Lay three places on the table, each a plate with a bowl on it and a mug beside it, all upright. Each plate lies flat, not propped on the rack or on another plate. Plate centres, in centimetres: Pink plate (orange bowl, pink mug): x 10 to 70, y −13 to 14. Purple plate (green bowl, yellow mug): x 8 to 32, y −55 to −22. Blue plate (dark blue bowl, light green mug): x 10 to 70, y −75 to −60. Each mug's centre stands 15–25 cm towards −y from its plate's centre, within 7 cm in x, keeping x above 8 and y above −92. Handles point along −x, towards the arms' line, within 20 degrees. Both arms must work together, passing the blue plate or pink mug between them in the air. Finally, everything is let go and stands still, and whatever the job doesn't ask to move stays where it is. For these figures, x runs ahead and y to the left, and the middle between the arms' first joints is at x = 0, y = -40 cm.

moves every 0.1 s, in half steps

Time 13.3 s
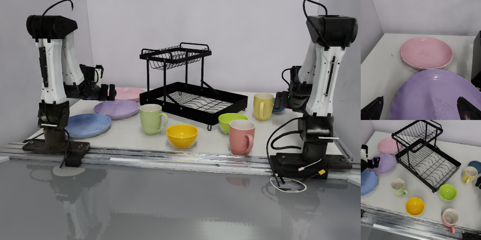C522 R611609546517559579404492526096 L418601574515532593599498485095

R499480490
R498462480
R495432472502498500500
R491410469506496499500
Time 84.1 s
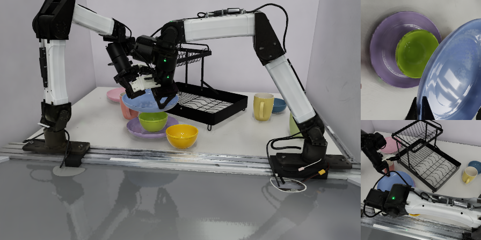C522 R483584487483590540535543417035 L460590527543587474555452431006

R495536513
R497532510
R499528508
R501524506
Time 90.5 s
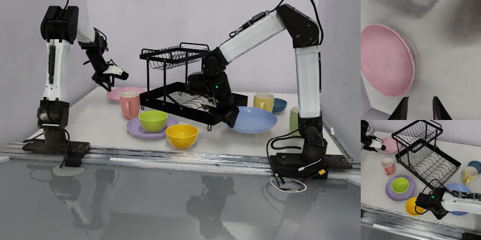C522 R543605492530591529432542439002 L421603591524591533475539411033

R529550511500514496500 L495548551518508522500
R525552506497508492500 L500534542518504516500
R524554502497506490500 L500528538515502513500
R524544500497504490500 L495522529511500511500
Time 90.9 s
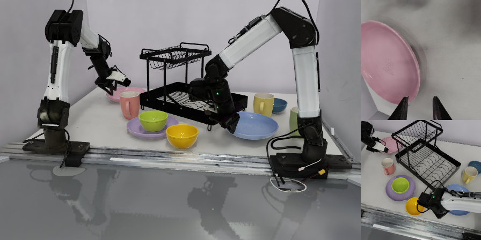C522 R545612494530591528429541443002 L422610597520590538468543415033

R524536498497504490500 L492518519507498509500
R522530496497504492500 L491510513507498507500
R524530496497502490500 L491502511507496507500
R526532494495502488500 L493502509505496508500
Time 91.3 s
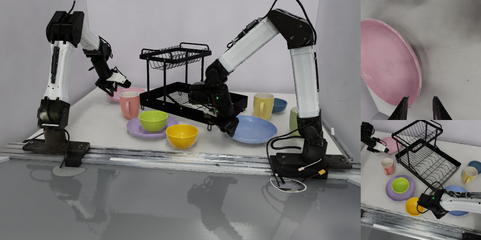C522 R544616495529591529428540444002 L421611598520590539467544416033

R527528493495502488500 L493504507505496506500
R527526493495502488500 L494504503503496506500
R529526493495502488500 L494504503
R529524491495502486500 L496506496
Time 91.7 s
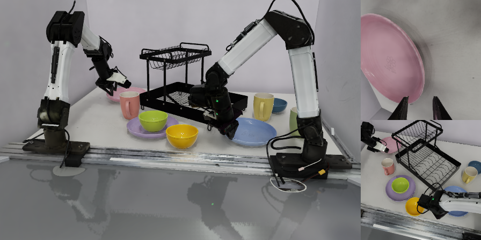C522 R544618495528591529428540444002 L421611600517589541467545417033

R529520491495502486500 L497506494
R527520491495502486500 L499506494
R527518491495502488500 L500504496
R527518491495502488500 L502502496
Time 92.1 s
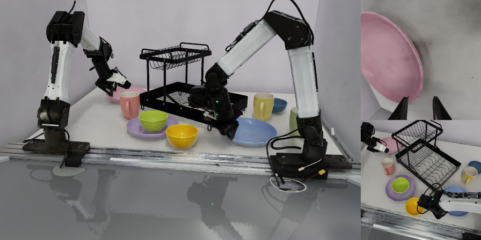C522 R544618495529591529428541444002 L420611599516590541467544417033

R527518491495502488500 L502502496
R527518491495502488500
R523516492495502490500
R519510492495502492500
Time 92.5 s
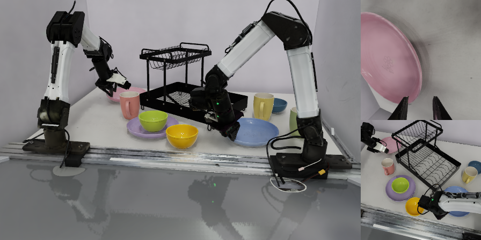C522 R546619495531590529429543444002 L420612599516590541467544416033

R513508493495502494500
R511508491493502495500
R509508491494504497500
R509506491494504497500
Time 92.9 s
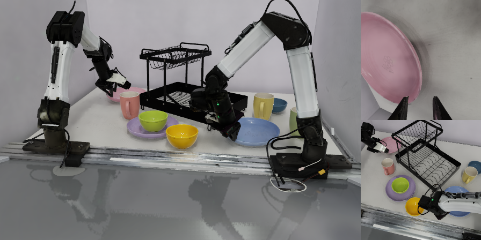C522 R547619495533590530430544444002 L420612599516590541467544416033

R507506491494504499500
R505504493
R503504492
R503504492
R503504492
R503504492
R501504492
R503504492
R503504492
R503504492
R503504492
R501504492496500500521 L503518510
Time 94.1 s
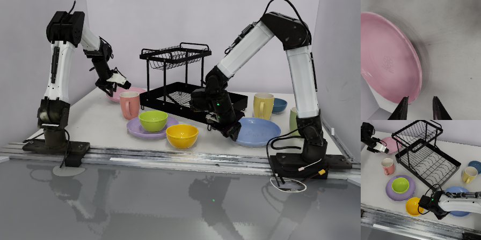C522 R547620495534590529429544445005 L420612599516590541467544416033

R501504492496500500521 L506536518
R499502494498500500516 L508548523
R490488505 L511552531
R480464502504498504500 L511536535
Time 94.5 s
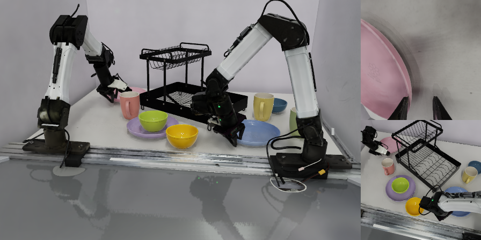C522 R549622493536590524429543444022 L421620599516592537467540414033

R471444495504498504500 L510516539510500497500
R461420488504498504500 L507500535510500497500
R456402484507498505500 L505492534510500497500
R471418487506498503500 L503488532510500499500
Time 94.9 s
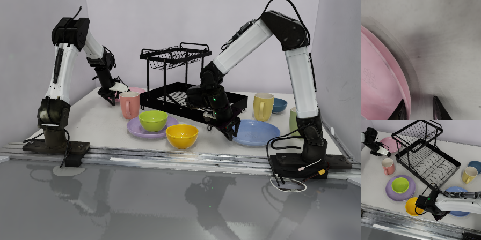C522 R544614492535590524429543444022 L422623600516592537467540415033

R487426495504504504500 L503488530510500499500
R500438504502510502500 L502490526510500499500
R510440521498520502500 L502490526508500499500
R516440537499526506500 L502492522508500499500
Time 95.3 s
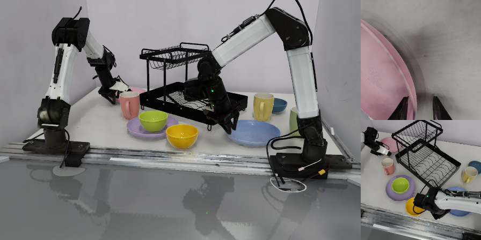C522 R544608492537591521426542448022 L422622602516591539467542416033

R533446555497538508500 L502494516506500499492
R544450564495544509500 L501498506502500500492
R545452568497546512500 L498500500500500500469
R543450570497546514500 L498502498500500500474
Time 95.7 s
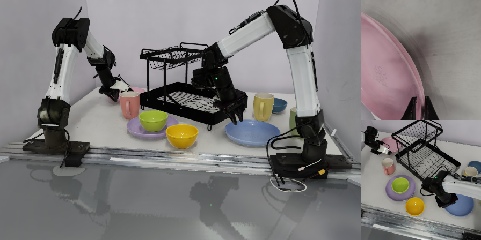C522 R551604502538592508414538466022 L422621604517590541467544416008

R545454568500546518514 L498502498500500500487
R545454568502546518513
R549456570504544520508 L498482498
R547456570506544522500 L500464498
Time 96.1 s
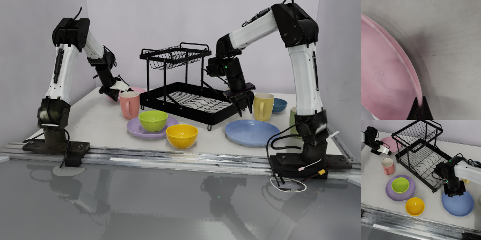C522 R560601512532595496405531491035 L422622604517590541467544416004

R529462549507528515500 L500464498
R531462549510528517500 L500440498
R533462553512530517500 L498414500
R527464548511524515500 L500414502
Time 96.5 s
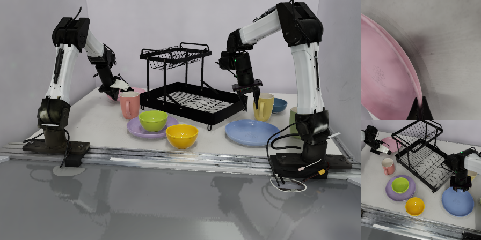C522 R566599519524597492403525508035 L422620603516591537467541415004

R540460558514530517500 L500422504
R540462560516530519500 L500432504508500499497
R529464551516524517500 L500442504508500499497
R538464561518528516500 L501442508510500499497
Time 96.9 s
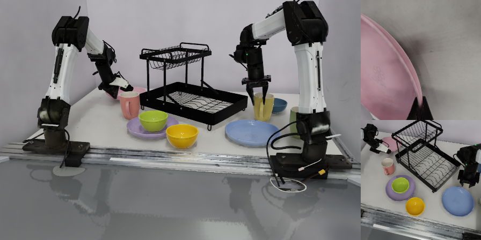C522 R574597526516598490405518526035 L422618602516592536467539414004

R539462567520528518500 L501442512512500499497
R530464563522524516500 L501444514512500499497
R541466570524526518500 L501456512510500499497
R543470570524526518500 L501478508
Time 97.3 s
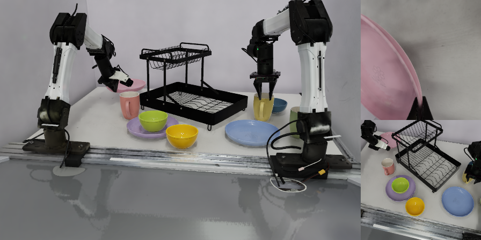C522 R581594533507600493409510541035 L422609604517590541467544417004

R537470569524522516500
R545472576526526516500 L497518494
R548476578526526516500 L497518494
R543480574524524516500 L498516496
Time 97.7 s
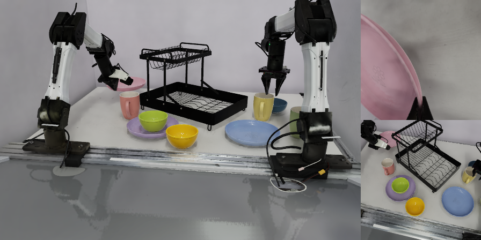C522 R590592540499600500416500555035 L422608604517589542467545417004

R552486581526524516500 L498516496
R554490583526524516500 L500516496
R554492585526522516500 L500516496
R559502587526522516500 L500516496
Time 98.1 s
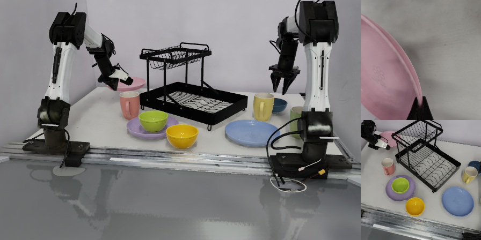C522 R599593548492600506426490567035 L422608604517589542467545417004

R558512585526522516500 L498516496
R556518585524520516500 L498516496
R541510570521514510500 L498514496
R531512567521510508500 L500514496
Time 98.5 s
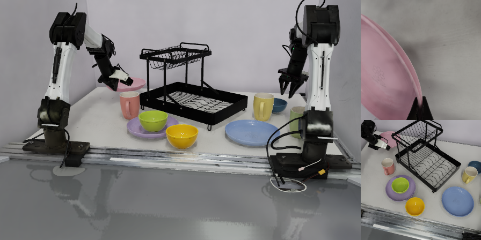C522 R608599555486598511436483575035 L422609604517590541467544417004

R520512560521506506500 L500510496
R520516558519504506500 L500506498
R523520554516506504500
R521512548516504502500
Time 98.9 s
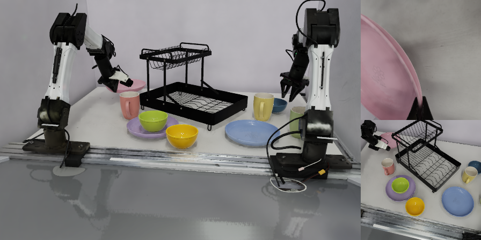C522 R610604558483598513440479577035 L422610603516590540467543416004

R514504545516502500500
R508500541516500500500
R506504538514500499500
R505506534514500499500
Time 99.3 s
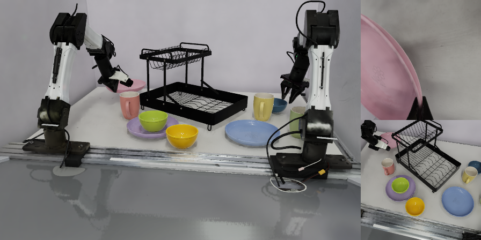C522 R611606561482597515441477577035 L422610603516590540467543416004

R507508531512500499500
R507510529512500499500
R504512524508500499500
R504508520508500499500
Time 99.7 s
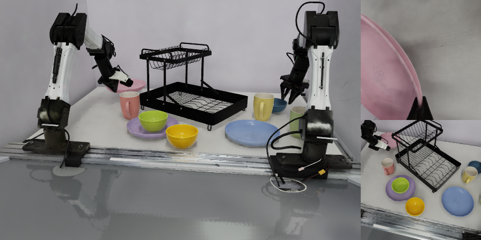C522 R611608563482597517441475577035 L422610603516590540467543416004

R504504518508498499500
R504500516508498497500
R504498516508498497500
R506498516508498497500
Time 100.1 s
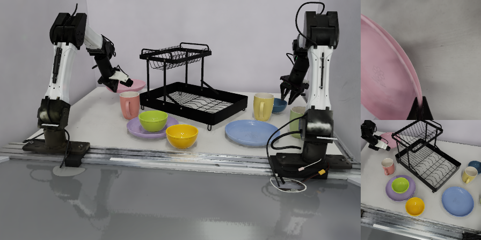C522 R611608563482597518441474577035 L422610603516590540467543416004

R505498514506498497500
R503498510
R502500504
hold
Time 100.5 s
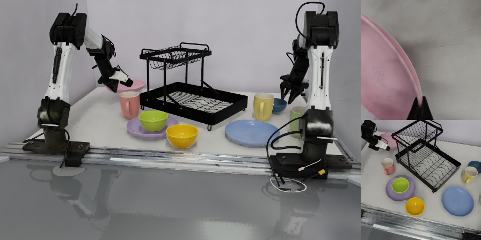C522 R612608565482596520441473576035 L422610603516590540467543416004

hold
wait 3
R498520502 L483492488500488498497
R495538509 L467486473500476496497
R493546509 L453478450498468496497
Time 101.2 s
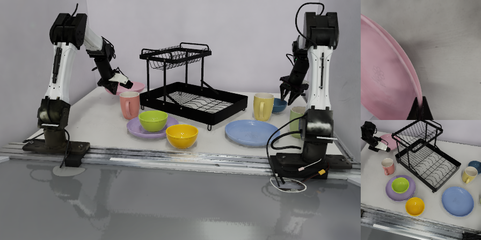C522 R612611565482596520441473576035 L421614600515592537470540414004

R491546511 L444454435502462496497
R491532511 L438426444510462497497
R493520513 L443418445514464497497
R493516511 L448430441514466499497
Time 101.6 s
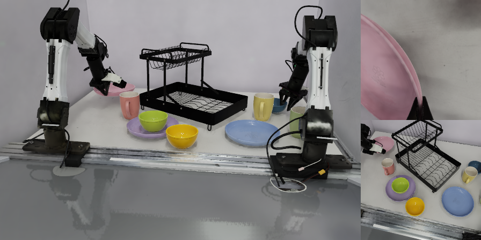C522 R612616566482596519441474576035 L414610590510592538482539410004

R493514509 L453450430510468499497
R491512507 L456464422506470499497
R490508503 L456468422508470499497
R490504503 L457470426508472499497
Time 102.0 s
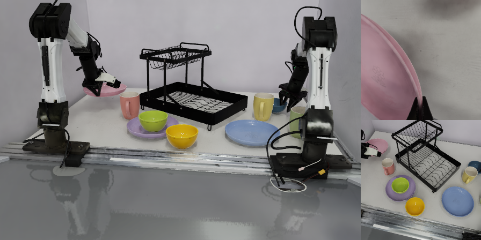C522 R612618566482596520441473576035 L408607576504592539494539408004

R490502501 L461478423510472499497
R490502501 L465488423510472499497
R490502501 L471496426508474499497
R492502501500500500492 L473506428508476499497
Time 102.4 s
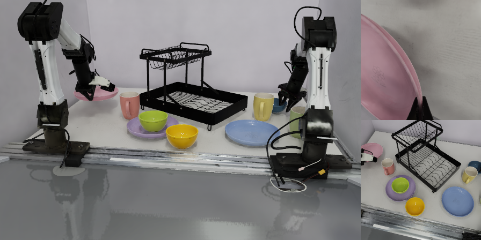C522 R611618567482596521440473576034 L404607562500592540502540408004

R494500501500502500492 L473512432508476499497
R500500500500502500494 L477510446508480499497
R502500500500502500472 L478514458508482499497
R500498500500502500472 L479518470510484499497
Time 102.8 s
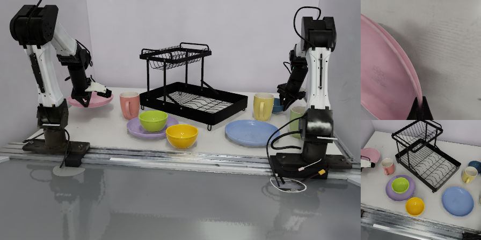C522 R611618567482596520441473576009 L402611552497592540508540409004

R500498500500502500487 L482530480508488499497
R500498500500500500495 L485536485508490499497
R500480502500500500495 L490532503508492501497
R500466502500500500495 L491530509510492501497
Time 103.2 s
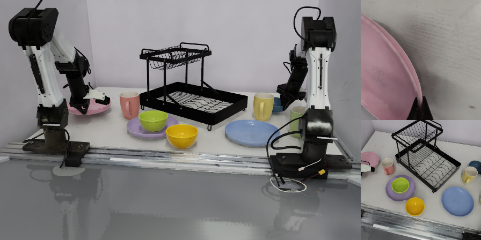C522 R610618566482596520441473576005 L401617549497591541510541409004

R500462502 L491524511508492501497
R501452506 L493516509506494499497
R503444510 L495506509506494499497
R503442510506498499495 L495504509504494500497
